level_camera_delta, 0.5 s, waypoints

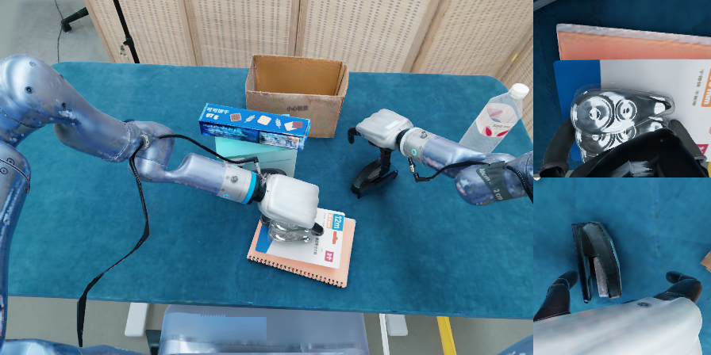R 239 639 491, 0 100 0, -50 0 87, 97, tips 10 72 135, 4 155 141, -8 83 87, -26 81 81, -40 82 67. L 53 634 311, -4 99 -16, 98 1 -21, 83, tips 19 82 125, 32 152 135, 33 87 88, 41 86 64, 54 83 51. Camera 697, 1 83 56, 100 -1 0

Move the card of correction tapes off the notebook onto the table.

R447421479502516505506t500500500i500500500 L414491463499476502456t500499500i500499500
